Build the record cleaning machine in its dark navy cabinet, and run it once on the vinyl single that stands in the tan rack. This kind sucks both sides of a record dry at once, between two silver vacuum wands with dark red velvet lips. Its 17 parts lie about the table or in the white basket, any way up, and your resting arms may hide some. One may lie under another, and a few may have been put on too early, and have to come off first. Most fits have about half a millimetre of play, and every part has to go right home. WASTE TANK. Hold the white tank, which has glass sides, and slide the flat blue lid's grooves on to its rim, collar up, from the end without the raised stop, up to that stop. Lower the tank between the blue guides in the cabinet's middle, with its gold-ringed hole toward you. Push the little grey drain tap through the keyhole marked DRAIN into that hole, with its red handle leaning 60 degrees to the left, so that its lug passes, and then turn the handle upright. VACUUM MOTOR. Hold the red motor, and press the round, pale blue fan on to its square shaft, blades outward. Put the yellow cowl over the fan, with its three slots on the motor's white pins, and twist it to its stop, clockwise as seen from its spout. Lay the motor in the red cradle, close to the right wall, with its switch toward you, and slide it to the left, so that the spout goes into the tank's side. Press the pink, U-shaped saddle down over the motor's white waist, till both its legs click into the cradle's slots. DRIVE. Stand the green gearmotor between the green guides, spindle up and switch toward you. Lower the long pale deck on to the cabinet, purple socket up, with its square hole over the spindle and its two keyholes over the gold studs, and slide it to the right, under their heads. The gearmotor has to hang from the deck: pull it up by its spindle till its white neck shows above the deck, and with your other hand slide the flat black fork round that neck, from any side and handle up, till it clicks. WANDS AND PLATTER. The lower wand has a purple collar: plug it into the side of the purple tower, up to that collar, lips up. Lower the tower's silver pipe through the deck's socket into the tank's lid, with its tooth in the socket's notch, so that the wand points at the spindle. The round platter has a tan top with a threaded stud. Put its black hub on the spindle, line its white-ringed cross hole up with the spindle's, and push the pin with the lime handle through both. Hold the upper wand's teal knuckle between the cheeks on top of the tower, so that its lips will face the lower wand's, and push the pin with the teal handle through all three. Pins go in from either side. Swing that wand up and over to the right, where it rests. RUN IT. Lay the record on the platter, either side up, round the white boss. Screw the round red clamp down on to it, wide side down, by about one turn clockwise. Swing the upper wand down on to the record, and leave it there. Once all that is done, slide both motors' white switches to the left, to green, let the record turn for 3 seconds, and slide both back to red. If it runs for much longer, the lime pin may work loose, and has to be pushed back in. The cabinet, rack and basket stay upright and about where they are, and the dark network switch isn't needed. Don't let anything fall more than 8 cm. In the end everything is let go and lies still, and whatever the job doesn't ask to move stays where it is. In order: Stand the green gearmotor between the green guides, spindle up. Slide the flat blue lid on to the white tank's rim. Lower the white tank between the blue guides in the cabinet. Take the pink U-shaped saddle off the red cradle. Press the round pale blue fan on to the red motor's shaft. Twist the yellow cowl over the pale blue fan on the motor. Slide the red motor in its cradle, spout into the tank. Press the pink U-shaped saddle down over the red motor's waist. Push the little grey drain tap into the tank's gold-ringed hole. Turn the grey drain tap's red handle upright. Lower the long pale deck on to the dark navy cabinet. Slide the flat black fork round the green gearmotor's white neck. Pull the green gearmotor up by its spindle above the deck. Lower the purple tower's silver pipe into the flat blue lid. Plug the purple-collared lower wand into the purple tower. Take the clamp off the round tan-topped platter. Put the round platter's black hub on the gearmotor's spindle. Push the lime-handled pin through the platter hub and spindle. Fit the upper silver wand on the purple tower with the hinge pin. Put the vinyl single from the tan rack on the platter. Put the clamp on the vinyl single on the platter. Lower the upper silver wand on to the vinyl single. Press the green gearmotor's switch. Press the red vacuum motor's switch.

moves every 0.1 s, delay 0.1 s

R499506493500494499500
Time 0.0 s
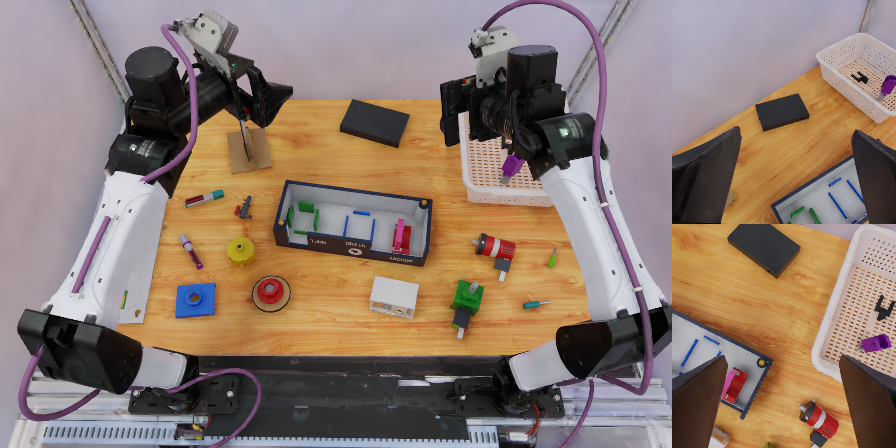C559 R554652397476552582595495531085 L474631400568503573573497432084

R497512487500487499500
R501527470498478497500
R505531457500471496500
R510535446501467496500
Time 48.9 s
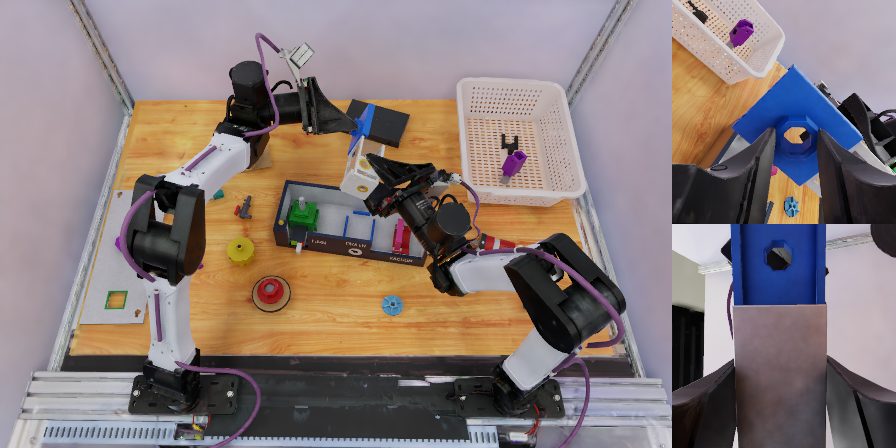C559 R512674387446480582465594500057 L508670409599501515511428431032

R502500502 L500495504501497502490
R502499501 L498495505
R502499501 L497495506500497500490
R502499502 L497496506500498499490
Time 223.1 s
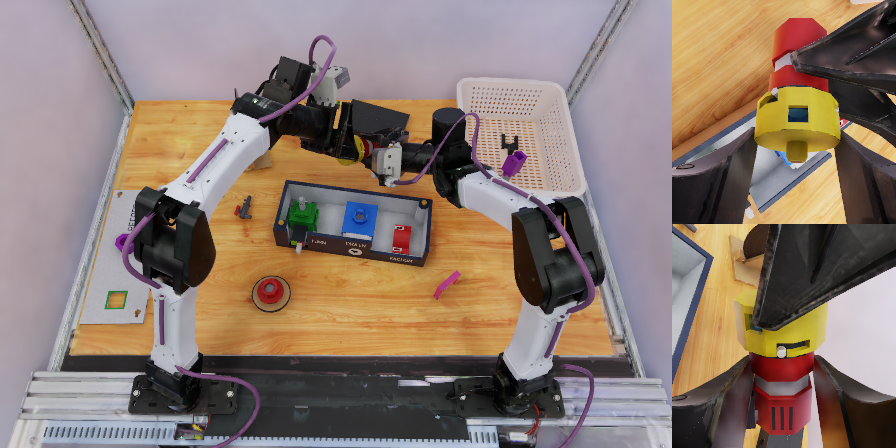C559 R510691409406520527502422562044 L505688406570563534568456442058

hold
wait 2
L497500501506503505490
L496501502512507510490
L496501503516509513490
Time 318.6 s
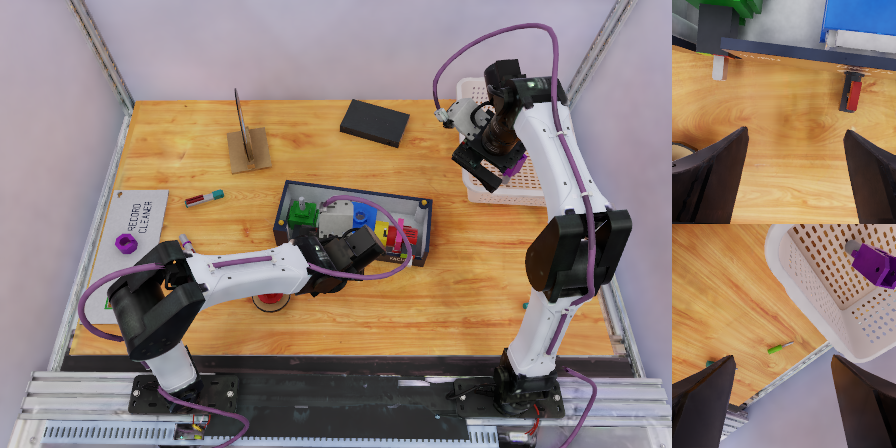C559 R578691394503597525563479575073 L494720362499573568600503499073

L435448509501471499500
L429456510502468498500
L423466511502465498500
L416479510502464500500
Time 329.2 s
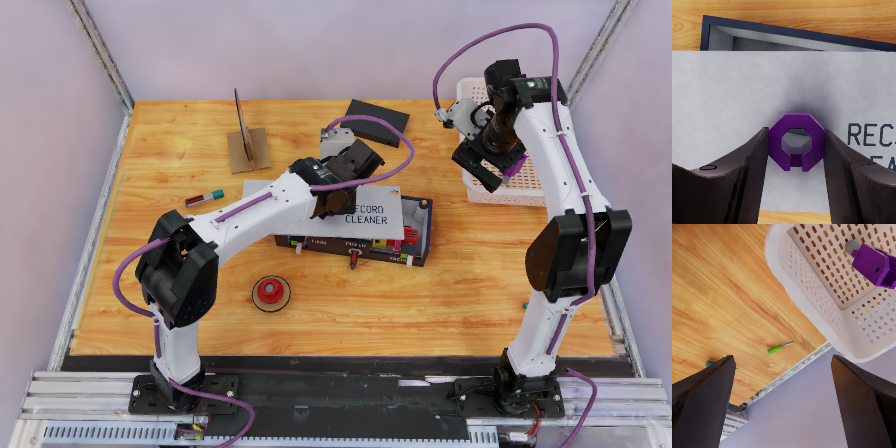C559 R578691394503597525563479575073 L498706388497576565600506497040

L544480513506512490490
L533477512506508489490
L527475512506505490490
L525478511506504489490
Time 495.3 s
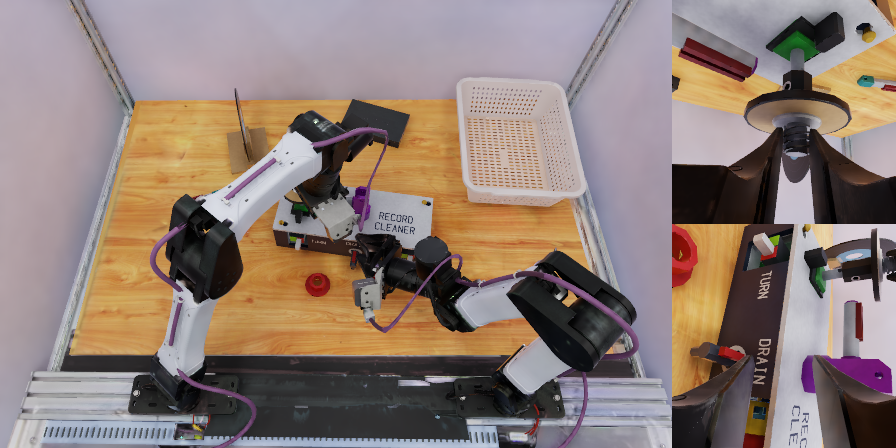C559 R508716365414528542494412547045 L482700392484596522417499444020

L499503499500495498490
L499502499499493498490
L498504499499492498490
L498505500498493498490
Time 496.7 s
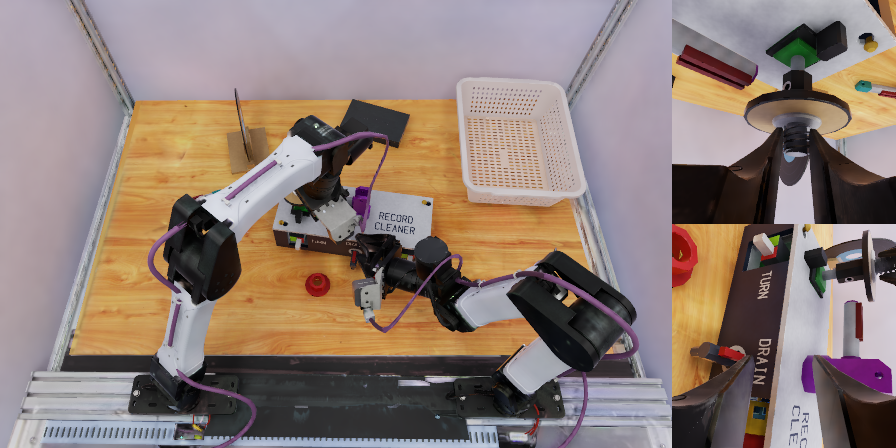C559 R508716365414528542494412547045 L482702391484596523419501441020

L500511501
L500500500500500500490
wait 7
L501503501
L501506501
L501508501499500499490
L501511501
L501514501498500500490
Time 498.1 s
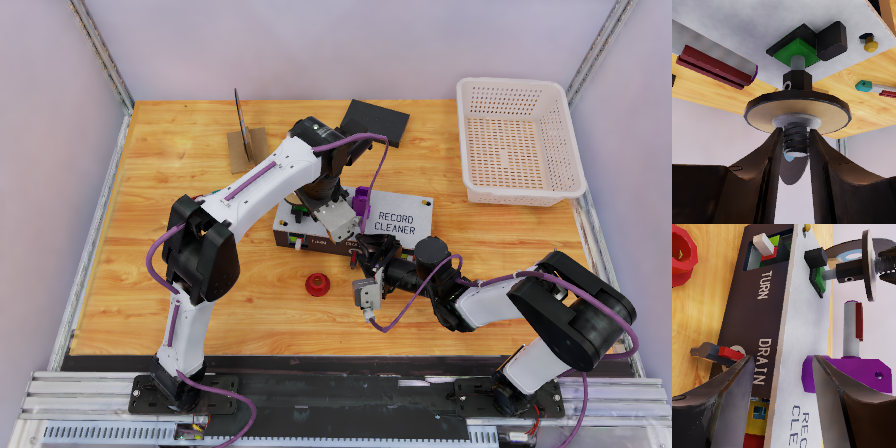C559 R508716365414528542494412547045 L482702391484596523419501441020

L501516501497500500490
L501516501497500500490
L502516500496500500490
L502515500496500500490
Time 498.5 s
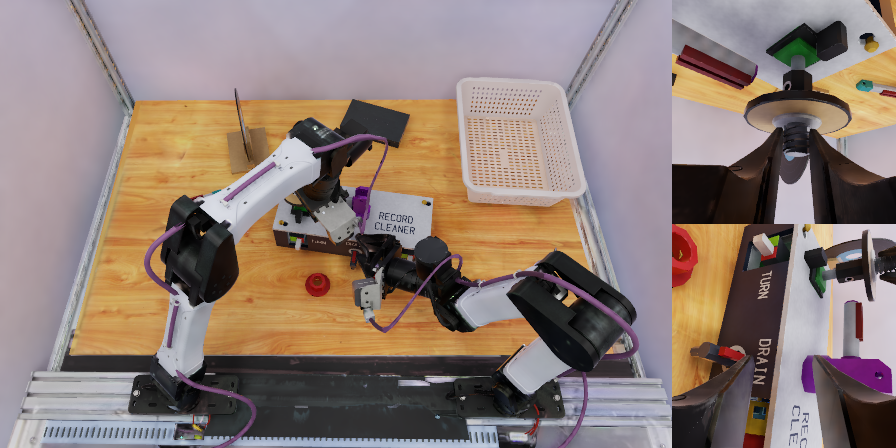C559 R508716365414528542494412547045 L482702391484596524419502441020

L502515500496500500490
L502515500496500500490
L502515500497500501490
L502515501497500501490
L502515500497500501490
L502516500496500500490
L502517500496500500490
L502517500496500500490
L502516501497500501490
L501517501497500501490
L501521500497500501490
L502521500497500500490
L502522500496500500490
L502522500495500500490
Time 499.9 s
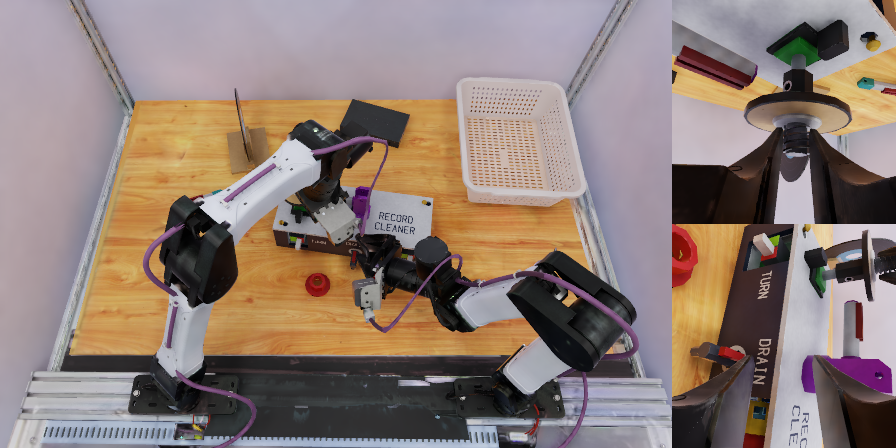C559 R508716365414528542494412547045 L482702392484595526419502441020

L502520500495500500490
L502516499497500499490
L501517499496500499490
L501518499496500499490
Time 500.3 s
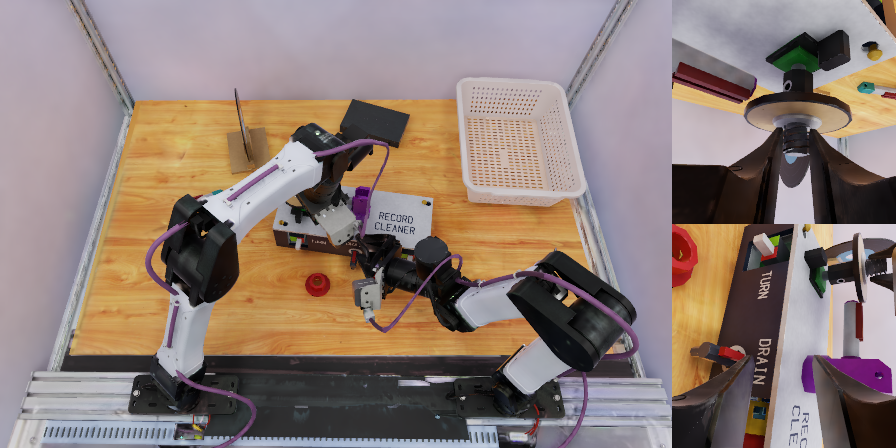C559 R508716365414528542494412547045 L482704392483595525419501441020

L502519499496500499490
L502520499496499500490
L502520499495499500490
L502521499495499500490
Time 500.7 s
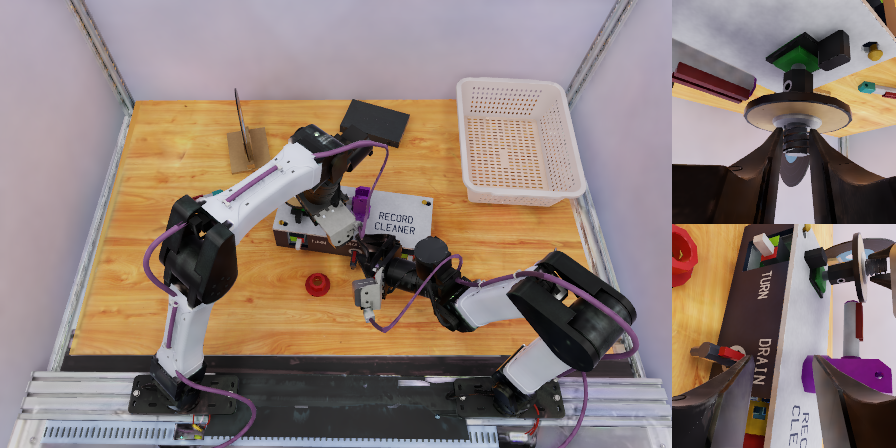C559 R508716365414528542494412547045 L482704392484595526419502442020

L502521499495499500490
L502522499495499500490
L502522499495499500490
L502523499495499500490
L500500500500500500490
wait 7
L499501500500509500490
L499501500500517500490
L499501500500517500490
L500501501499512500490
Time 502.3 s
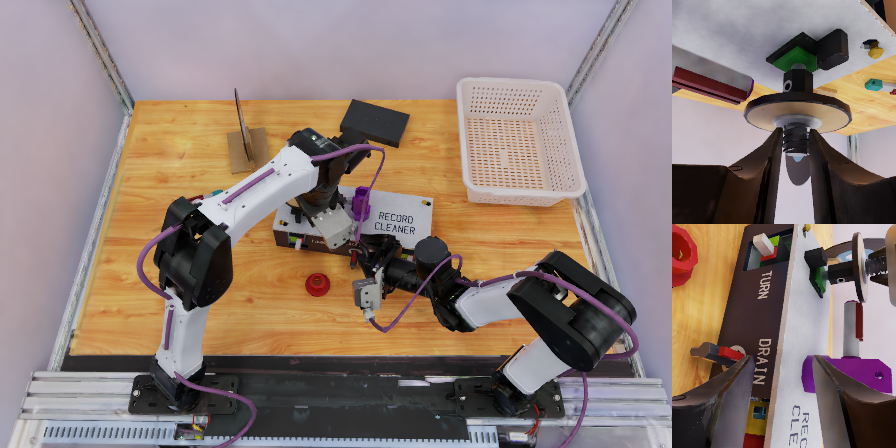C559 R508716365414528542494412547045 L482704391485595528415502448020

L500501502499506499490
L499501501499503499490
hold
hold
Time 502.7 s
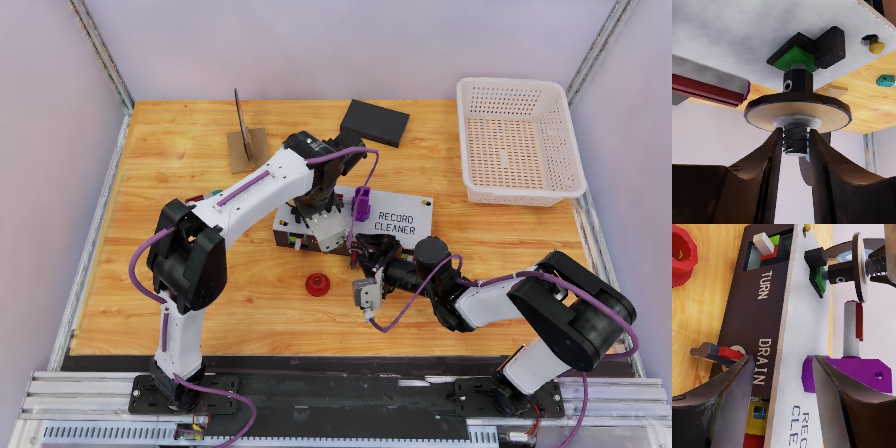C559 R508716365414528542494412547045 L482704391487595529411502454020

hold
hold
hold
hold
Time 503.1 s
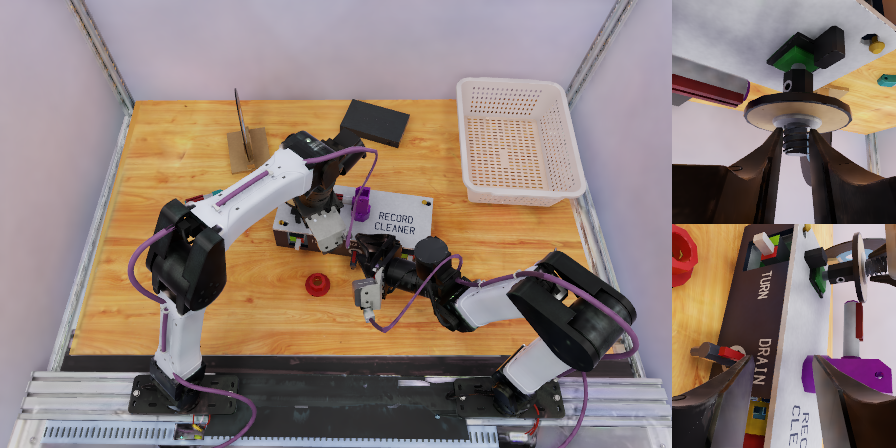C559 R508716365414528542494412547045 L482704391487595529411502455020

L500500500499499500490
L500500499500497500490
hold
L501500499500498500490
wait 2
L501500499500498500532
L501500500500498500532
L501500500500498500530
hold
L501497501
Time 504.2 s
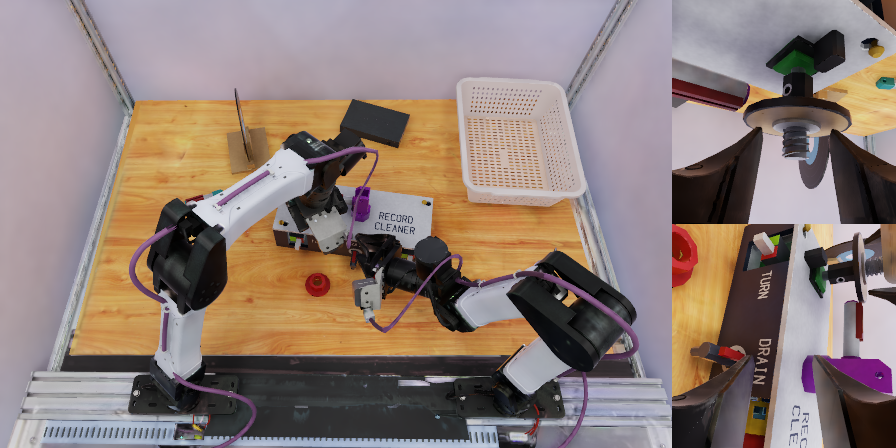C559 R508716365414528542494412547045 L482705391487595528412501453051

L501495501
L501495501
L501495501
L500497501
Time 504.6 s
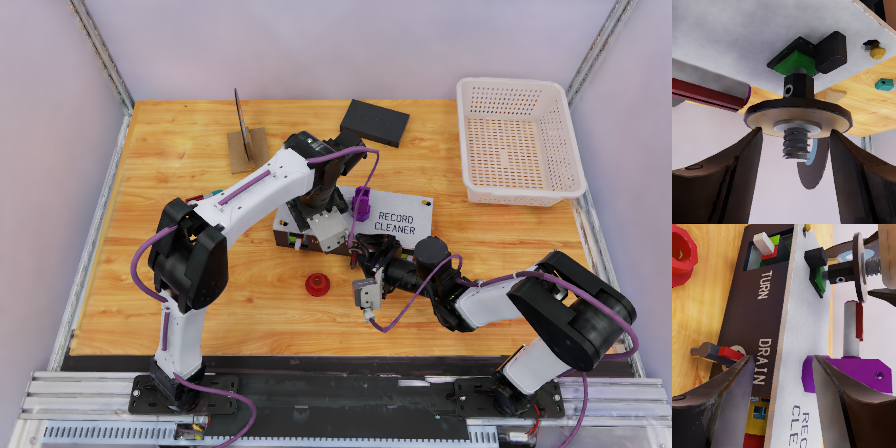C559 R508716365414528542494412547045 L482705392487595528412502452051

L499498500
hold
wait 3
L498496496499500501500
L497492493498499502500
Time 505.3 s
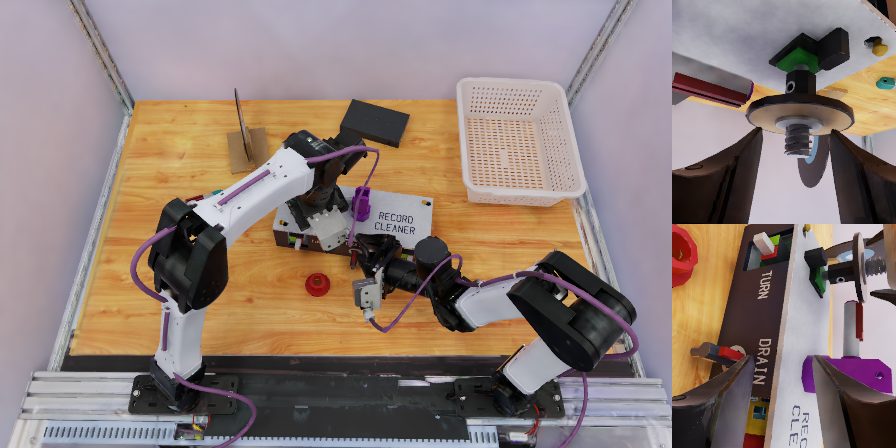C559 R508716365414528542494412547045 L482705392487595529412502452051

R501502500499500499500 L498483491499494499500
R501503499498500498500 L500476490501489496500
R502499498497500497500 L501476490504476490500
R503496498496500496500 L502478491505465484500
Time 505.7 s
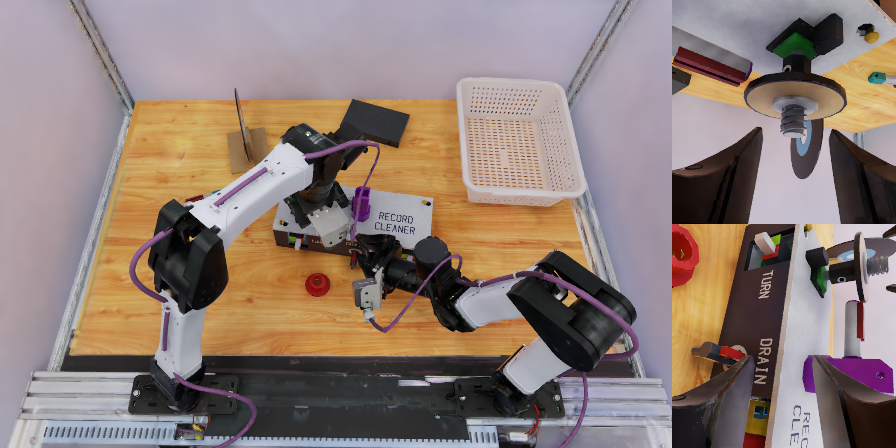C559 R509717365414529542494412548045 L482700391487595528415504447051

R502481498497500498500 L501480493506454478500
R500467501 L500482496506447474500
R504459507501502500500 L500486497505443472500
R510458511501505501500 L500488497504441470500
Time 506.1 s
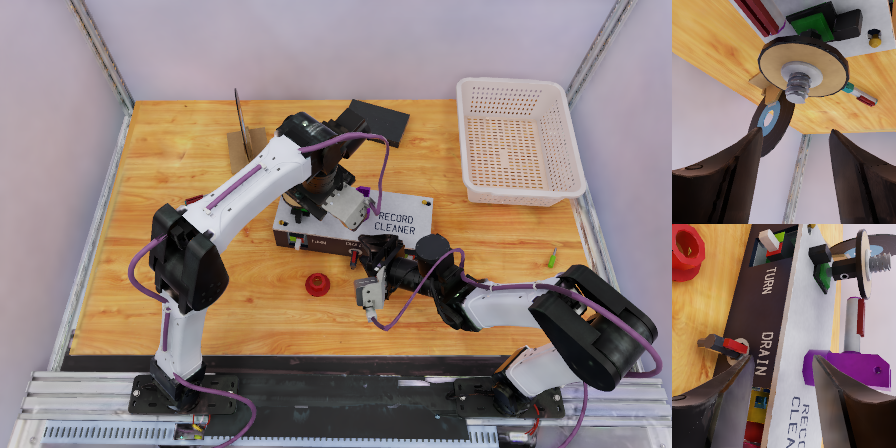C559 R510715363415533541491414550045 L482693390492594532438520424051

R524468516501509500500 L500490500503439468500
R536477520500512500500 L501491503502439466500
R547483525499516499500 L504495505502439464500
R552484527499517499500 L507499507502440463500
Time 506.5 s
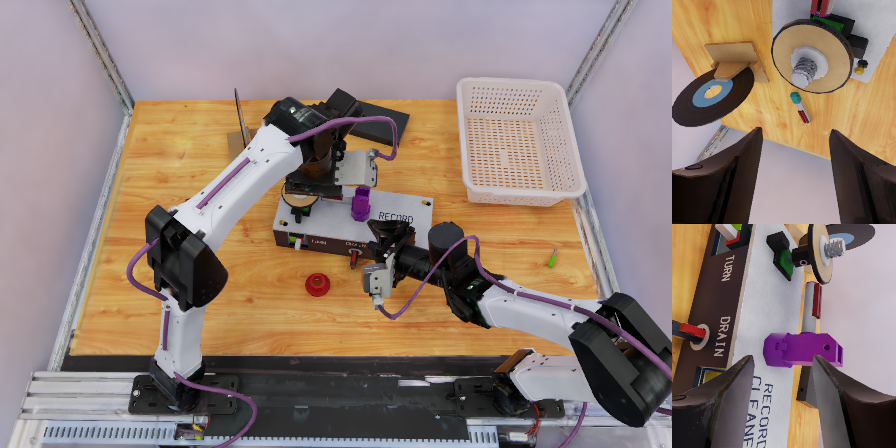C559 R516704367418530548497413548045 L481687389501594535501535406051

R556483528500518500500 L509504509501441462500
R560483529500519500500 L510506510502442460500
R564481531501520500500 L507506508502444461500
R566478531501520500500 L506501507503447461500
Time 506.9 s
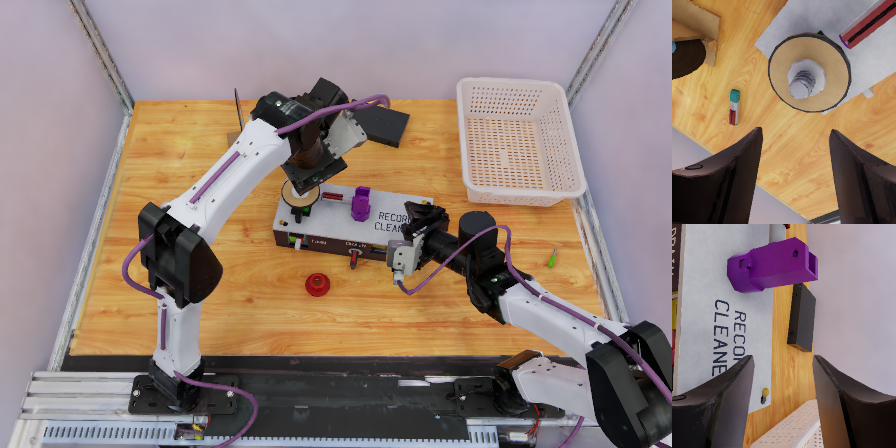C559 R534701376430531565507413549045 L480691390507593536559526423051

R567473533502521500500 L507495508505455466500
R568470534503521501500 L507494508505463470500
R566470532503520501500 L507494508505475479500
R565473531503520500500 L505495507504485485500
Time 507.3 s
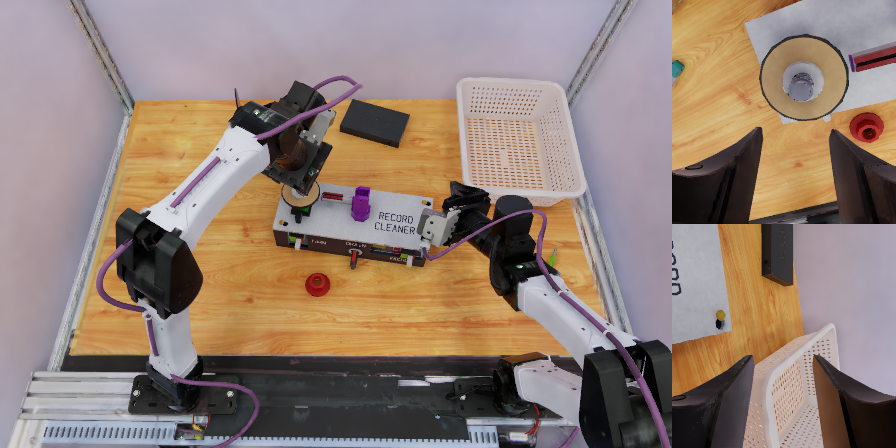C559 R556696387449530580518412545045 L479693389513590541590507456051

R550480525502515500500 L505494507504492491500
R537484519501511500500 L504493506505496493500
R521487511501506500500 L503492506505498495500
R512487507501503500500 L503492506505499495500
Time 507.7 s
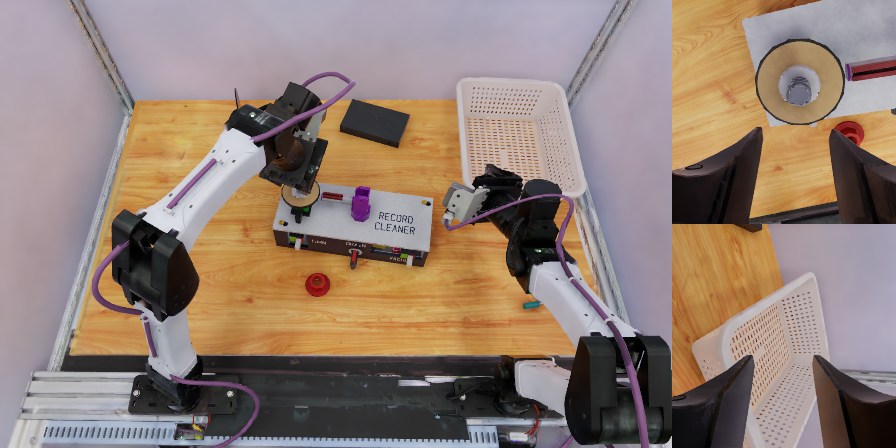C559 R571692394462530588525412540045 L479694390514590542593502464051

R506488505 L503492506505499495500
R505490504 L503492506505499495500
R505490504 L502492505505499496500
R505489504 L502494504503500497500
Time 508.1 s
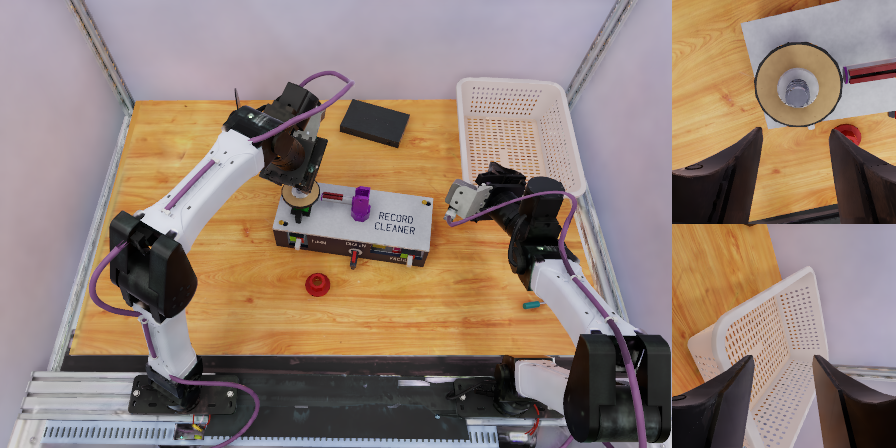C559 R572692394463530588526412540045 L480693390516589544594500465051

R504490504 L501497503
R502494503
L500502500
L500503500
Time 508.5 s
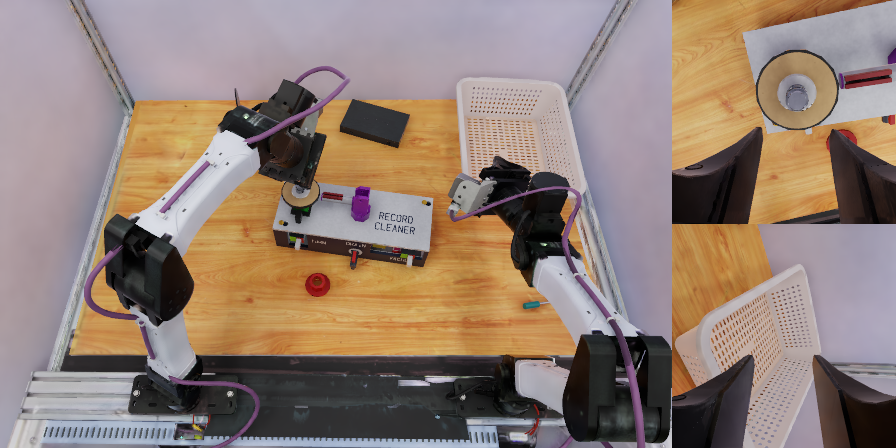C559 R573689395465528589526412539045 L480691391518587546594499465051

L500503499
L500503499
L500503499
L500503499
L500503499
L500502499
L500502499
L500502499
L500502499
